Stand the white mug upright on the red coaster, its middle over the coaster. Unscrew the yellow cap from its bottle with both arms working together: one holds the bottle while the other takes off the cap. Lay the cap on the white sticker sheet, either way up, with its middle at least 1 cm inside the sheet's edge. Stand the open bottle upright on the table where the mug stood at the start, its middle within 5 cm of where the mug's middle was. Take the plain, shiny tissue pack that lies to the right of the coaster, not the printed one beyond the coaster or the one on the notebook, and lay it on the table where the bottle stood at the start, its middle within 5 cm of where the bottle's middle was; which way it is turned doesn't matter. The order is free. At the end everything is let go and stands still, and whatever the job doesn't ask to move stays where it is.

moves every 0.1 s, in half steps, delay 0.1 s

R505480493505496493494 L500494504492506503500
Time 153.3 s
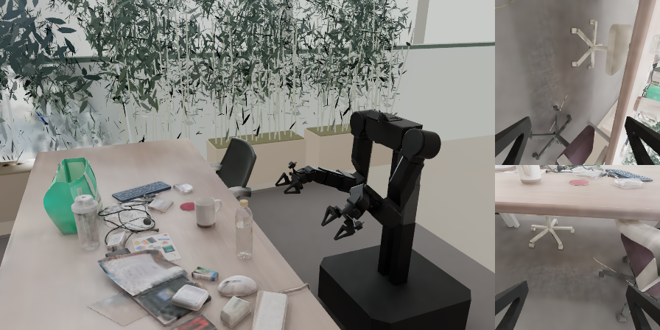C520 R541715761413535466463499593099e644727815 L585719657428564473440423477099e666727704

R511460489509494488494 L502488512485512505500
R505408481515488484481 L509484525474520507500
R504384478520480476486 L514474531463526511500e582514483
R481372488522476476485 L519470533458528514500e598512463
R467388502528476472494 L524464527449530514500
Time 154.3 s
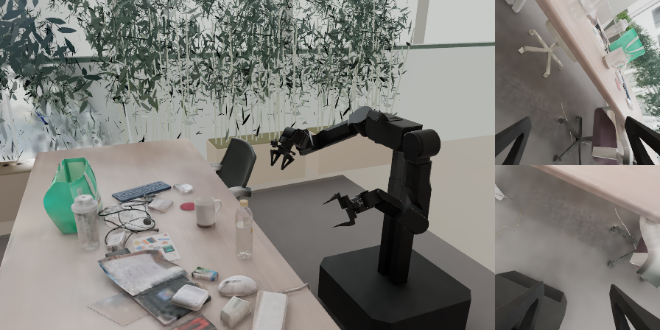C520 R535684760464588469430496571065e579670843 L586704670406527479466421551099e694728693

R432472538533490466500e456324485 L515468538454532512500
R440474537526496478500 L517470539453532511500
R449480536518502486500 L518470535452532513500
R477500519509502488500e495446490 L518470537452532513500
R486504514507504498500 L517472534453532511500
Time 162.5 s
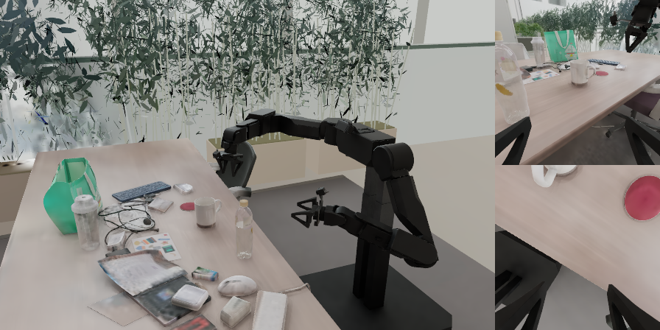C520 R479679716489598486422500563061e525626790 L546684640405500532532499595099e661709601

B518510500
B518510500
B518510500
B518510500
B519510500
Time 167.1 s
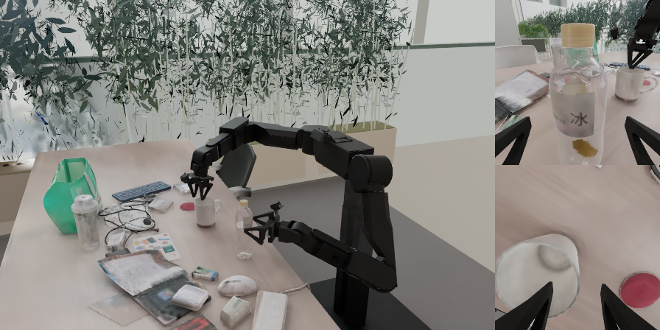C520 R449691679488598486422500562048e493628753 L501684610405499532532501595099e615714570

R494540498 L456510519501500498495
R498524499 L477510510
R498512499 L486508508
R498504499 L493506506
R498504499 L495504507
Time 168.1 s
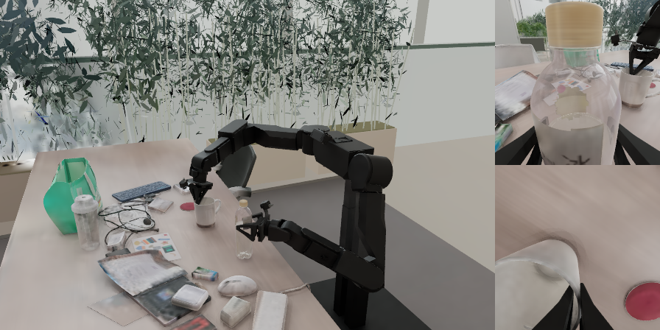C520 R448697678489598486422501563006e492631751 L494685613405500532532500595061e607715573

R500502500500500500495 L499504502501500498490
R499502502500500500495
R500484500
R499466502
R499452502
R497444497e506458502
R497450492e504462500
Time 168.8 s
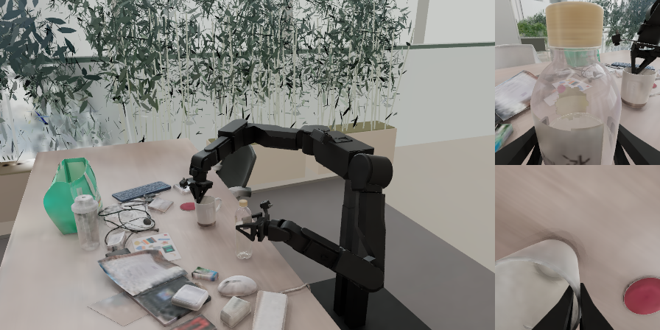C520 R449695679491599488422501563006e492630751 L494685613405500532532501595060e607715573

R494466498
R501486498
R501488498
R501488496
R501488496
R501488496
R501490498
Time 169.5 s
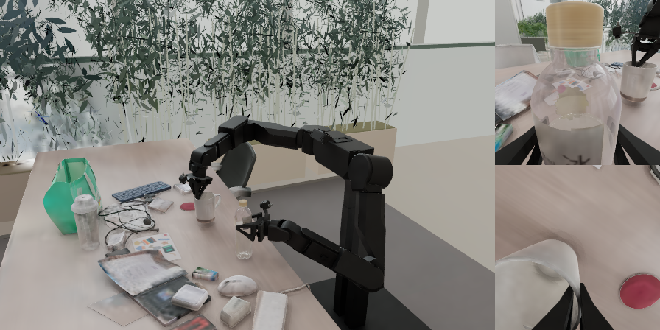C520 R448691678490599487422500563006e493626751 L494685613405500531531500595060e607715573

R500496500
hold
hold
R490498520500504500495
R481498538
R464498570500510500495
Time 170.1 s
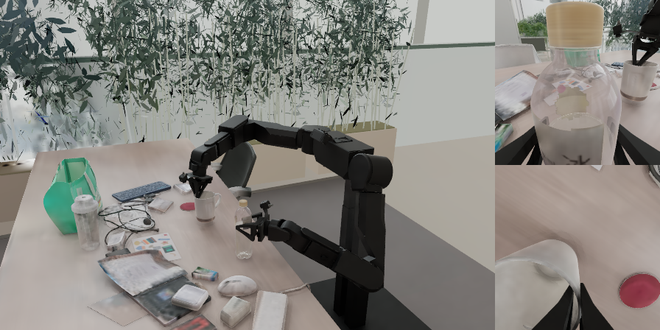C520 R448690679490599486422501562006e493626752 L494685613405500531531500595060e607716573

R447498595500518500495
R437498617502522501495
R434498624502522501495
R433498626502522501495
R432500630502522501495
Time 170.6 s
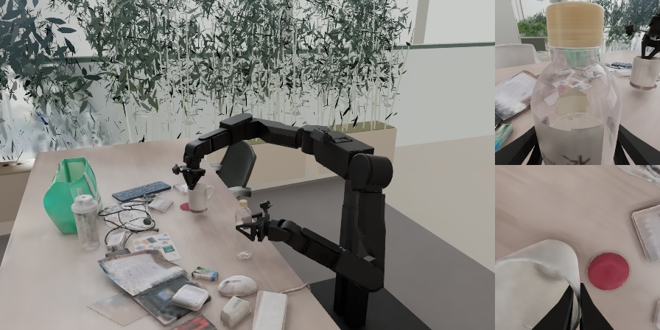C520 R438689701489598486428501569006e498626761 L494685613405500531531500595060e607716573

R438504620502520501495
R445508607502520501495
R467530569503514499495
R485552539503510497495
R498556516503504497495
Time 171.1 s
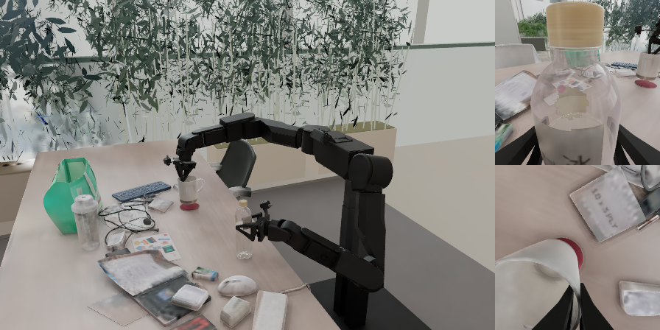C520 R426690722485598487436501577006e501626766 L494685613405500531531500595060e607716573

R500546511
R501526509
R495510507
R495510507504500500537
R497510507504502500537
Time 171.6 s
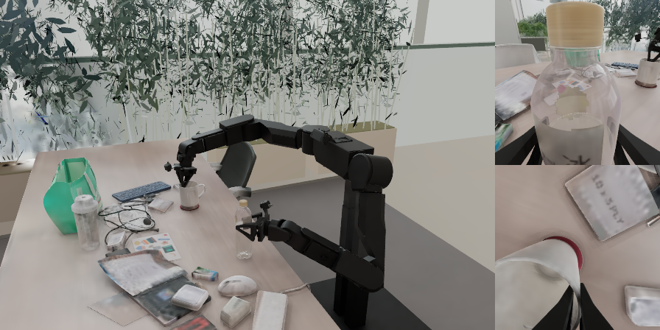C520 R427696723487598487436502577009e500629765 L494685613405500531531500595060e607716573

R497510507504502500529
R498510506503500499509
R499508504
R499506502
R500504500
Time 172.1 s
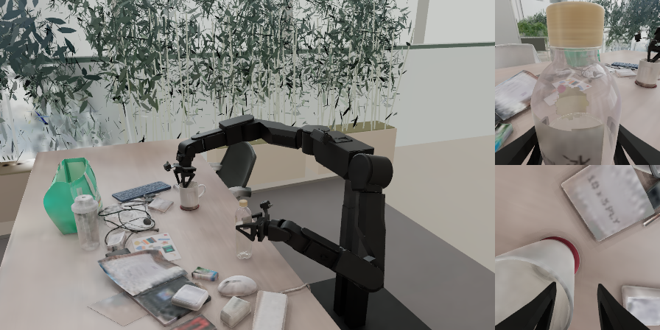C520 R426696724486598488437501578041e500628765 L494685613405500531531500595060e607716573

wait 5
R504482501
R507460505
R510426506
R513396505
R530394473497502503500
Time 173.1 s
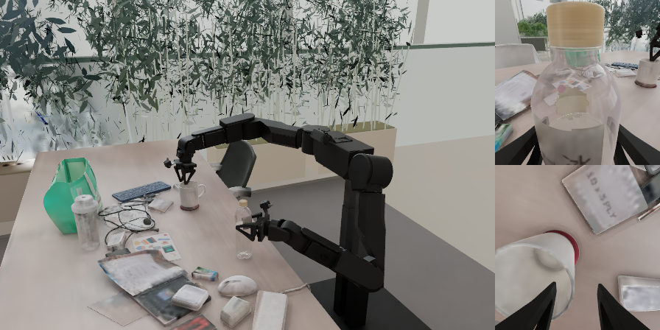C520 R428689725488599491437500577041e501626766 L494685613405500531531500595060e607715573

R545410440
R567436395498494499506
R575452375499496497506
R580460357500492496506e482456459
R580458357501492496500e477448444
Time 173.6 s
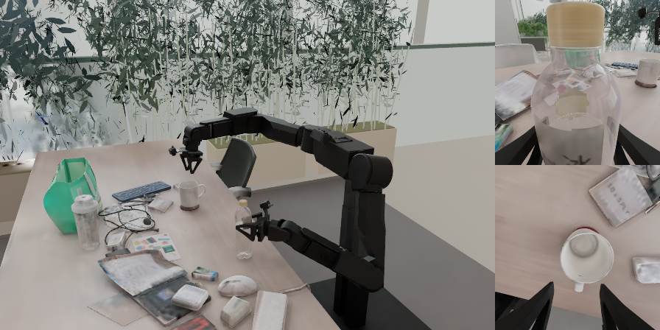C520 R439673709489599491444501583047e503619766 L494685613405500531531500595060e607715573

R578460374505494498506
R581468375501494496500
R582468378503496497506
R581462375503496497500e481444411
R580458373501496496505e485438402
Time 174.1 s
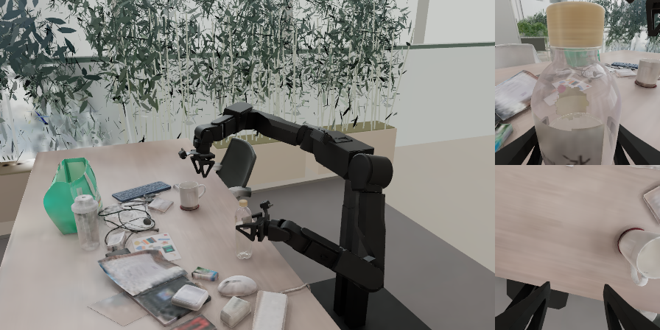C520 R456665679493600494446502584054e496609749 L494685613405500532532500595060e607715573

R574460383504498500500
R575470386503498497506
R577470382503498497500
R576468377503498497505e508454381
R575470379501500496500e516456377
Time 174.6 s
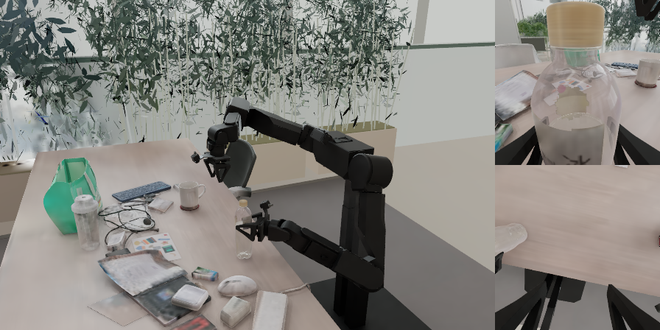C520 R474658649497600497448501585061e494599723 L494685613405500532532500595060e607715573

R565474384502504501500
R567484384501506496500
R568490387
R563494396500504496500
R546498426500504496500
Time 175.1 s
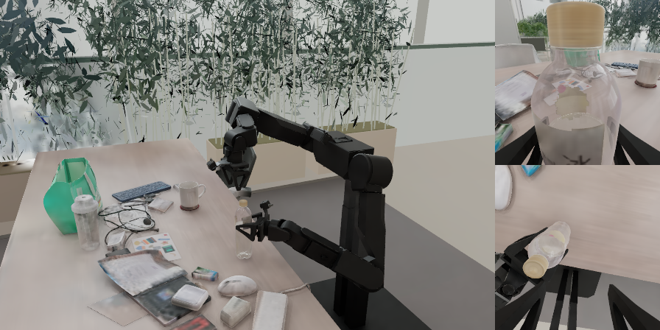C520 R491654621498600500450499587063e498594694 L494685613405500532532500595060e607715573

R529502447500504496500
R513500477
R503498493
hold
R504498501
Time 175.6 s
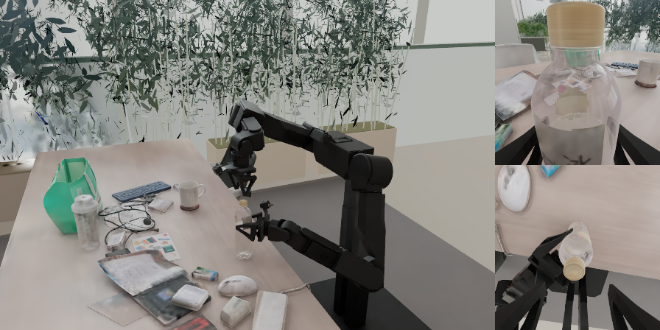C520 R496654612498600500452500588063e502594683 L494685613405500532532500595060e607715573

R504498501
hold
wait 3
R505516498
R510530495
R512550498
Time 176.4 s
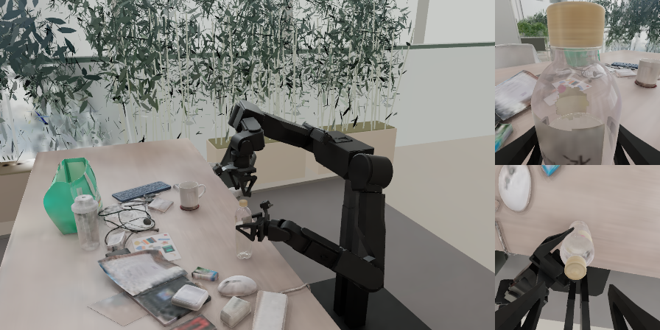C520 R496655612500600499453501588063e501595683 L494685613405500532532500595060e607715573

R513556499
R513548501
R511536500
R507516498
R504506500
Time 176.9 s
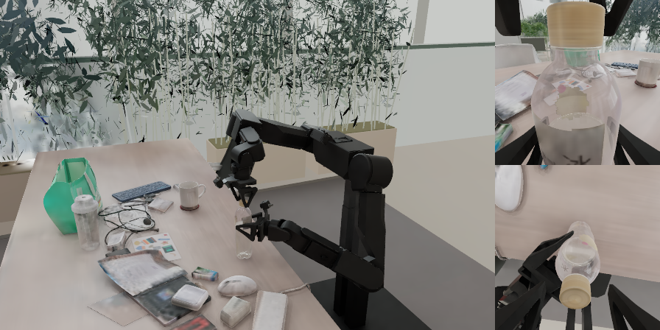C520 R497665611501600500454501589063e498603682 L494685613405500532532500595060e607715573

R503498499501496503483
R503496499501496503483
R503496499500496504460
R503498499500498504471
R503500499500498504482
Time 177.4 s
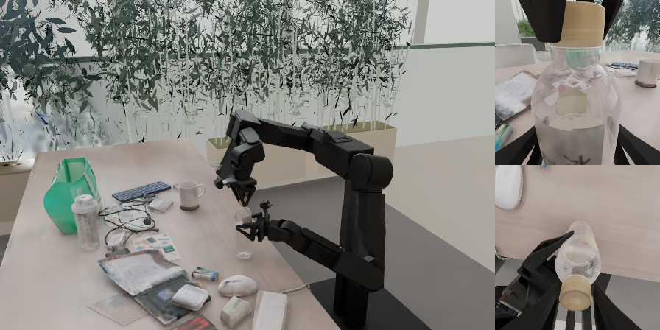C520 R498666611502600500453501588031e498603682 L494685613405500532532500595060e607715573

R503500499501496503487
R503500499501496503487
R503500499501498503487
R503498499499472502490
R503498499499446502490
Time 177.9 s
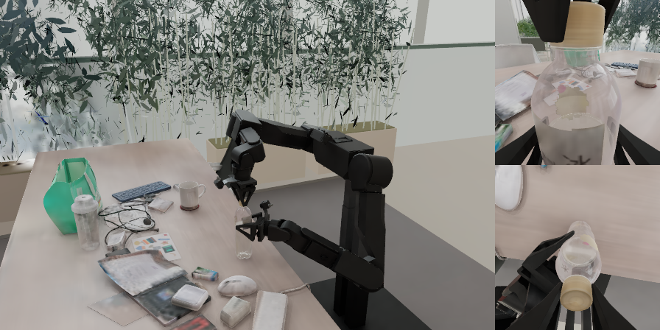C520 R497666611501600499450501586028e498603682 L493685613405500531531500595061e607715573

R502500505502420501490
R502500507502404501490 L503498503
R502498507501398498490 L503498503
R502496507501394498490 L501498503
R497492503499396497490e495502513
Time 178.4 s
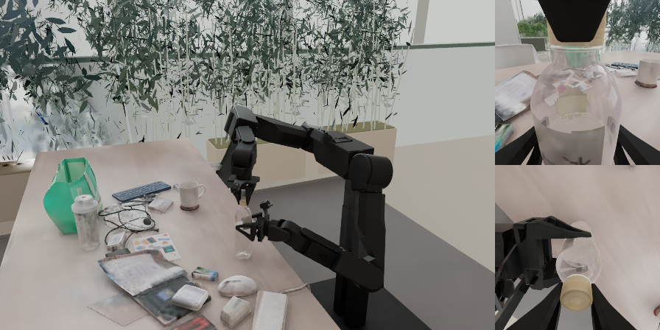C520 R498665611499600500402499520028e496601688 L494685613405500532532501595061e607715573

R496490500500398496490e497502501
R493492502501398498490
R494494498500398500490
R493500495500414496490 L500498496
R493504495501424496490e512508459 L500498496
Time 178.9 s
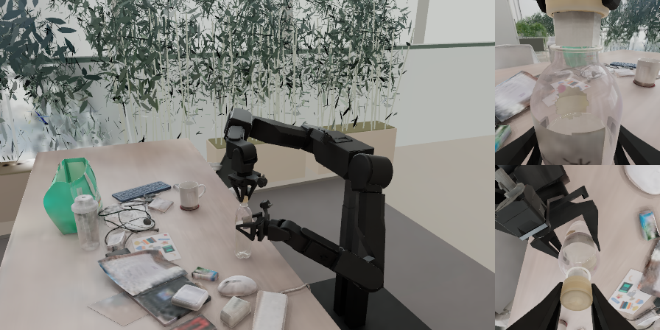C520 R499662612499600499431499428028e496604687 L494685614405500532532501595061e606715573

R493506491501446496490e517494462 L500496496
R490506494502464501490 L500498496
R493494497500484500490 L500498496
R494486498e518468492 L500498496
R494478500e524456492 L501498496
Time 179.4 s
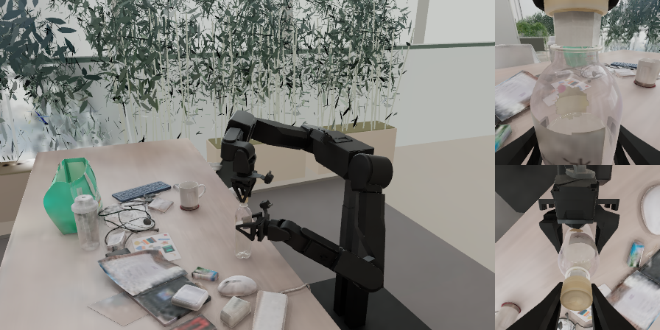C520 R499662612501600500464500407028e498604680 L494685613405500532532500595061e606715573

R496474500
R494486498
R489496500
R491498501
R492498499
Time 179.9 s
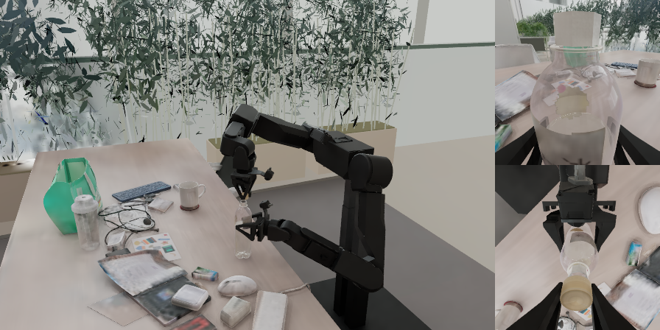C520 R499659611500600500465500406028e501598679 L493685613405500532532500595061e606715573

R494498500
R494498500
R496498500
R496498500
hold
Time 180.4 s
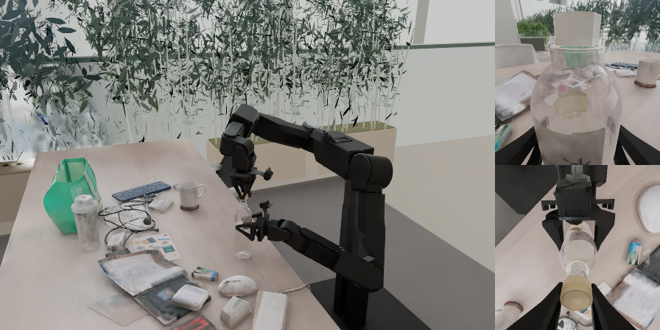C520 R498659611500600500464500407028e501598679 L493685613405500532532500595061e606715573

hold
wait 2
R488484504500504500490
R477470508500508500490
R446474517499528504490
R426490525499546504490e514466514
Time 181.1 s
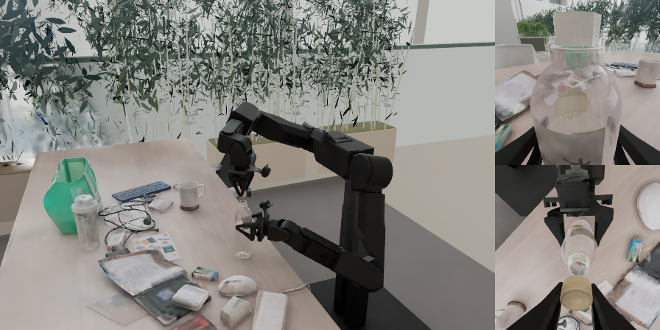C520 R496656612501600500459500409028e502596680 L493685613405500532532500595061e606715573

R400514540500562500490e499482525
R378520549502572505490
R386544545493568497490
R390570549491562496490
R398588546490558494490
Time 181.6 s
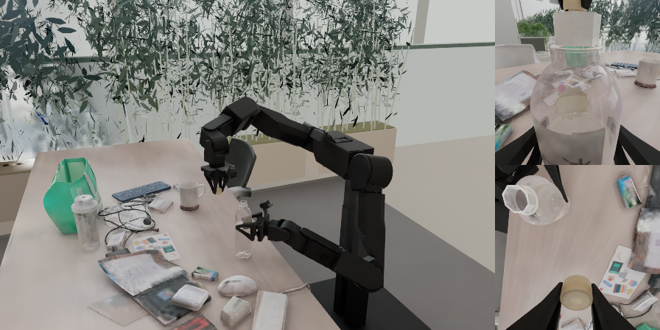C520 R472660619500600494418497443028e500595686 L493685613405500532532500595061e606715573

R401586545490556494490e449580549
R399582544490556494490e453586544
R406582536485556490490
R399578538486560497490
R399576538483562500490
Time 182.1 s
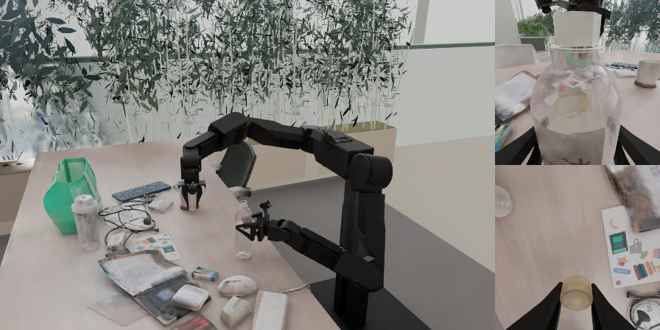C520 R448680629500599484400499491028e490612696 L493685613405500532532500595061e606715573

R403582546484566502490e477572536
R406584547484570502490e479574537
R426578531478566502490
R429572528481564505490
R448566523485550505490
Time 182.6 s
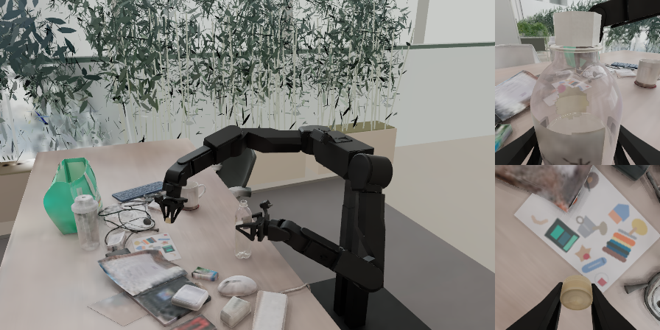C520 R424698637481594473413497550028e486627701 L493685613405500532532500595061e606715573

R462568521489536502490
R482566512494518500490
R493562506498508499490
R505546493
R508536490
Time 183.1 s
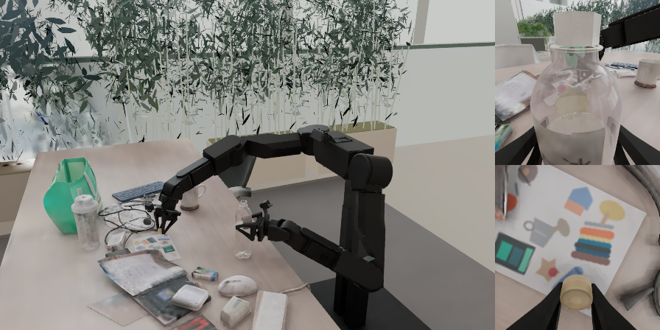C520 R416712642473592471427500568028e485637700 L493685613405500532532500595061e606715573

R504520495e501522498
R500512500
R504506495497502497532
R503504499501500498532
R503504497500500500525
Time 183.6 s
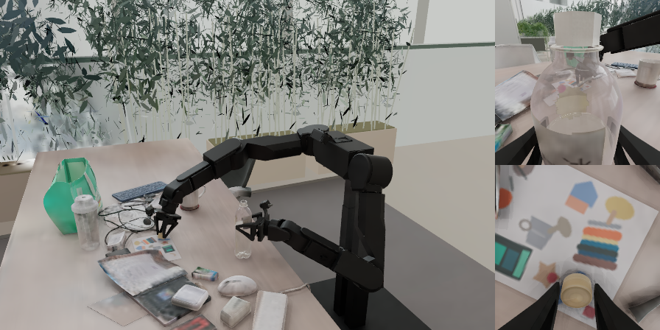C520 R416715641473592471427499568044e485640699 L493685613405500532532500595061e606715573

R504504495498500499506
R508506497
R505506498
R505504498
hold
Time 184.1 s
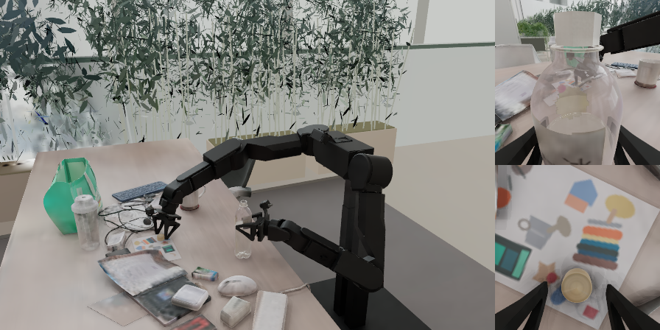C520 R416715641473592471427500569059e485641699 L493685613405500532532500595061e606715573

R503500497
hold
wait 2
R499480502
R499460502
R498426510500502500510
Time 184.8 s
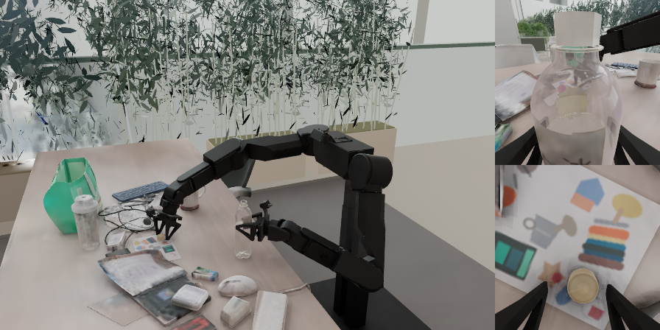C520 R418715640474592471427501568059e485639701 L493685613405500532532500595061e606715573

R490392520499504502510
R493390557497524501511
R501412591496542499506
R514436617496546494508e504468626 L497480501
R517446621498550493505e510480616 L496462505
